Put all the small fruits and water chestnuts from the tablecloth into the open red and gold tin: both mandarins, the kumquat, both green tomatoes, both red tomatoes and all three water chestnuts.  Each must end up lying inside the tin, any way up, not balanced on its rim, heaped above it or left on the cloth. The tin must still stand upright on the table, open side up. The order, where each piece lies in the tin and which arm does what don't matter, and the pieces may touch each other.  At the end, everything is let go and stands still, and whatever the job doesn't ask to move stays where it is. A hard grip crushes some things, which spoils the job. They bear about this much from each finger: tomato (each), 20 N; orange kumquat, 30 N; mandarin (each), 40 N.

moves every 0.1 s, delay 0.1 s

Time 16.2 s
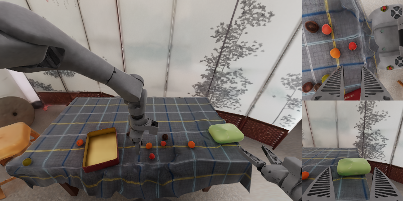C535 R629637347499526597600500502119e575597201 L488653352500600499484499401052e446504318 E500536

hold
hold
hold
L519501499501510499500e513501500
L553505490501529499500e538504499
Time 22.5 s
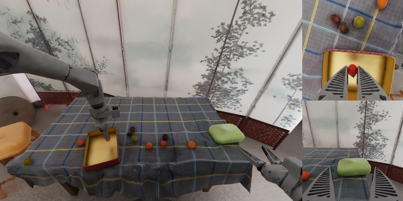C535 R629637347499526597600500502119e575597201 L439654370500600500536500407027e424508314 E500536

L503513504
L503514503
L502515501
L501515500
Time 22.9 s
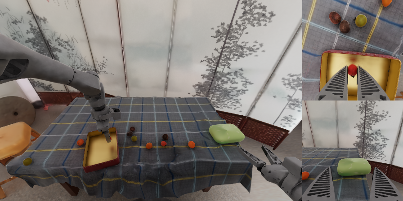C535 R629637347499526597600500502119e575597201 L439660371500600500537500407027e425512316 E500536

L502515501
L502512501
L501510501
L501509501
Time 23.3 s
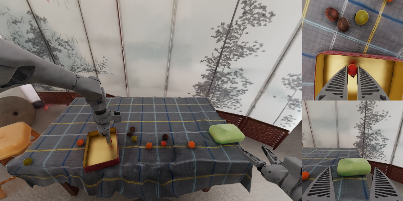C535 R629637347499526597600500502119e575597201 L439665371500600499537499407027e426515317 E500536

L501506502501501500514
L501502502501501500509
hold
hold
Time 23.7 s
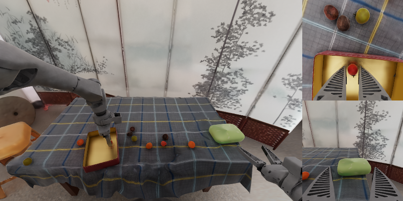C535 R629637347499526597600500502119e575597201 L439666371500600500537500407037e426516317 E500536

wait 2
L501491500
L500483500
L491473501
L484468500
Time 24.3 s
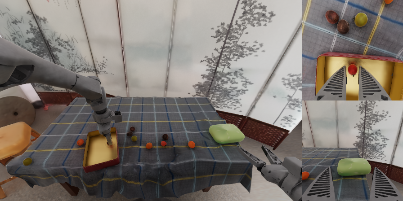C535 R629637347499526597600500502119e575597201 L440661371501600500535500406037e425512316 E500536

L478469501500499501517
L474474501500499501517
L483485501500500500509
L495493502
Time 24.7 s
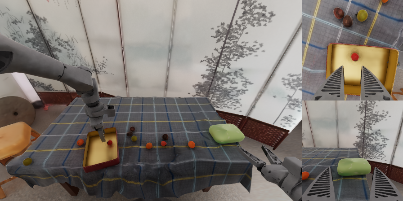C535 R629637347499526597600500502119e575597201 L431651371500600500536500407052e421506313 E500536

hold
hold
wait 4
L478501505501496500500e491505497
L427505511501489499500e471516490
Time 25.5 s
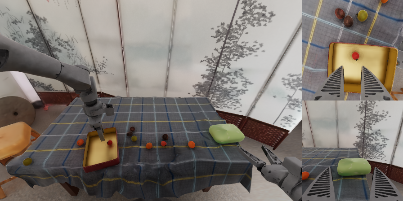C535 R630637347499526597600500501119e575597201 L429650372500600501537501407052e417507311 E500536

L381511500500484500500e457526482
L391512486499486501500e463523482
L448507486499493500500e482512490
L489503495
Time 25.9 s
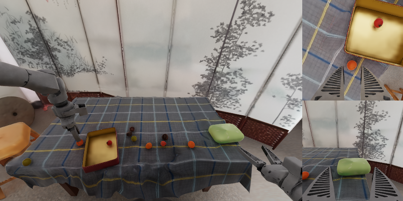C535 R629637348498526597600500502119e575597201 L391653370499600500552501414052e407513306 E500536

hold
hold
hold
L503506501
L505511503
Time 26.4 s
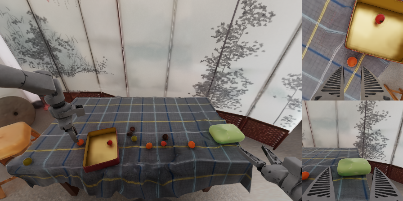C535 R629637347499526597600500502119e575597201 L392654370500600500551500414052e407514306 E500536

L507514504
L505511503
L503511501
L502513502
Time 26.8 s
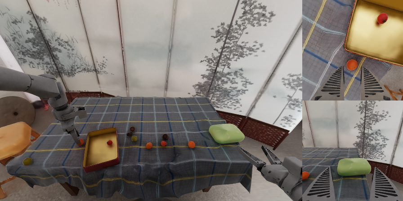C535 R629637347499526597600500502119e575597201 L393659371500600500551500414052e408518308 E500536

L502515501
L502516500
L502512500
L502510500500500500495
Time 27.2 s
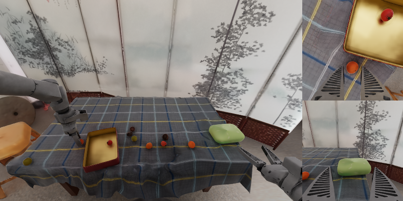C535 R629637347499526597600500502119e575597201 L393664371500600500551500414052e410521309 E500536

L502511502500500500495
L502508501500500500495
L503503500500500500495
L503500501500500499495
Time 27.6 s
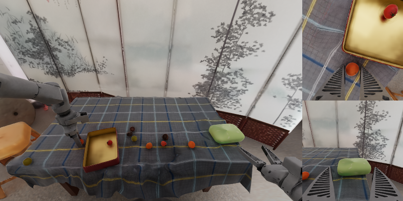C535 R629637347499526597600500502119e575597201 L393667371499600500551500414044e411524310 E500536

L503500501500500499495
L503500501500500500495
L503500501500500500495
L501500501500500500495
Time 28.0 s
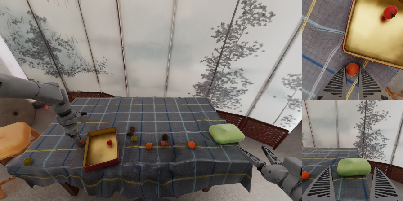C535 R629637347499526597600500502119e575597201 L393667371500600500551500414036e411524310 E500536

L500500500500500500495
L500500500500500500495
L500500500500500500495
L500500500500500500495
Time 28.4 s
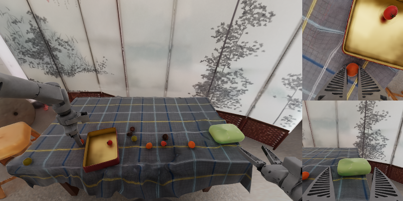C535 R629637347499526597600500502119e575597201 L393667371500600500551500414031e411524310 E500536

L500500500500500500495
L500489500500500500508
L500479500
L505468498
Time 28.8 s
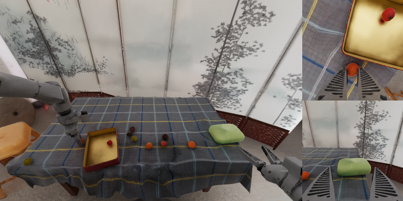C535 R629637347499526597600500502119e575597201 L394664371500600499551499414031e410520309 E500536

L511462497
L520463497
L525469496
L515482497
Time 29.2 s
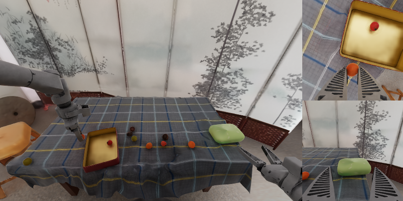C535 R629637347499526597600500502119e575597201 L403651369500600499551499414031e408511306 E500536

L503493500
L498499500
L498500499
L498500499
L498500499
L498500499
hold
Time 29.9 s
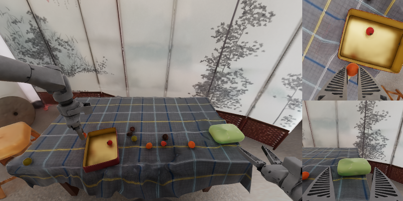C535 R629637347499526597600500502119e575597201 L404649369500600500551500414031e408508305 E500536

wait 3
L514504496500505500500e501498500
L542512487500515500500e505496502
L549513484500517500500e506495503
L529506491500510499500e504497502
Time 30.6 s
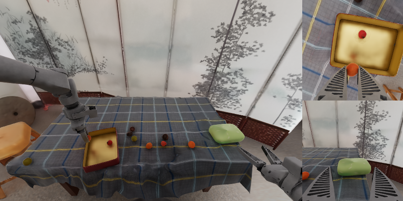C535 R629637347499526597600500502119e575597201 L416653365500600499538499408031e408507306 E500536

L508501499501503500500
L502499502
hold
hold
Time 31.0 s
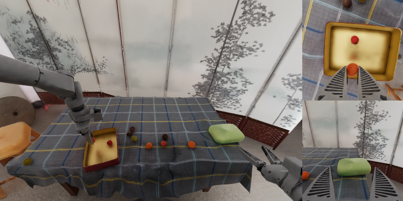C535 R629637347499526597600500502119e575597201 L417653364500600500536500407031e409507306 E500536

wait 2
L501506500
L501512501
L501515501
L502516500
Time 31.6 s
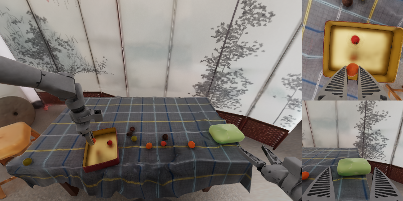C535 R629637347499526597600500502119e575597201 L417657365499600500536500407031e410509307 E500536

L503516500
L503516500
L502515500
L502513500
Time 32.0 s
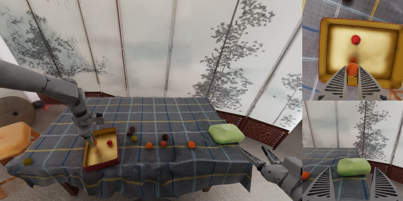C535 R629637347499526597600500502119e575597201 L418663365499600500536500407031e411513309 E500536

L502511500
L501506500500500499514
L501503500500500499508
hold
